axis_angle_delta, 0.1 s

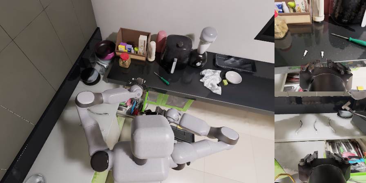R 362 -15 117, 26 78 -56, 95 -32 0, 23. L 644 -72 154, 69 -27 -67, -37 -93 1, 20. Camera -115 33 1268, 52 -4 -85, -4 -100 2

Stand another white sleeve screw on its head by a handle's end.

right position: 0.0 0.0 0.0; gripper: 2.4
left position: 0.8 -0.1 -0.3; rotation: 0.50 -0.86 0.02 0.1; gripper: 1.9
